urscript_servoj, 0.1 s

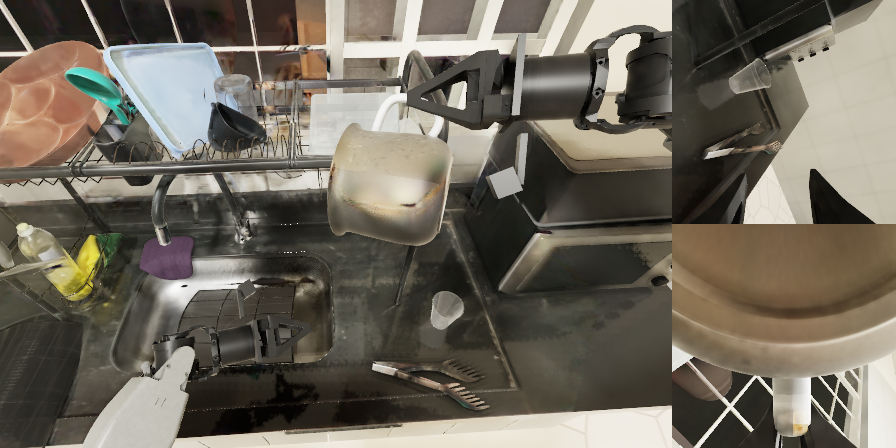R joints -80 -67 71 125 47 28 3, 492 -32 611, 28 94 -22, -69 35 63, 9. L joints -17 31 -5 -115 75 54 22, 416 117 205, 32 -92 -21, -35 -32 88, 38. Torso joints -119. Base. Head 0 49. Camera 158 59 786, 66 -1 -75, -1 -100 0
servoj([-1.3963, -1.1627, 1.2313, 2.1759, 0.8229, 0.4808, 0.0455]) # right
rq_move(230) # right
servoj([-0.2935, 0.5365, -0.0816, -2.0009, 1.3051, 0.9429, 0.3773]) # left
rq_move(147) # left
set_torso([-0.119])
set_base([0.000, 0.000, 0.0000])
set_head([0.0000, 0.8516])

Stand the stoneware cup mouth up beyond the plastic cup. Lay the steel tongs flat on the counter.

servoj([-1.3469, -1.1692, 1.2322, 2.1794, 0.9098, 0.4527, -0.0216]) # right
rq_move(255) # right
servoj([-0.2794, 0.5861, -0.1254, -1.9770, 1.4849, 0.9335, 0.3280]) # left
rq_move(143) # left
set_base([0.000, 0.000, -0.0002])
